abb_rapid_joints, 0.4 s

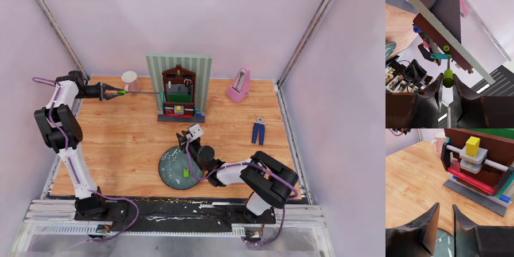R joints 53 92 25 68 18 1, 297 -9 157, 83 56 1, 57 -83 -1, 19. L joints 16 131 113 -59 71 -54, 475 266 206, 33 -89 -32, 70 1 71, 15. Camera -120 -49 917, 50 -1 -86, 1 -100 2
T_ROB_R: MoveAbsJ [52.7,91.9,25.2,68.0,18.2,0.7], vmax, fine, tool0;
T_ROB_R: g_MoveTo 19.1;
T_ROB_L: MoveAbsJ [16.3,130.9,113.1,-59.4,71.4,-54.4], vmax, fine, tool0;
T_ROB_L: g_MoveTo 14.6;

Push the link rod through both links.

T_ROB_R: g_MoveTo 20.0;
T_ROB_L: MoveAbsJ [16.8,131.6,113.0,-59.3,72.4,-53.8], vmax, fine, tool0;
T_ROB_L: g_MoveTo 0.0;
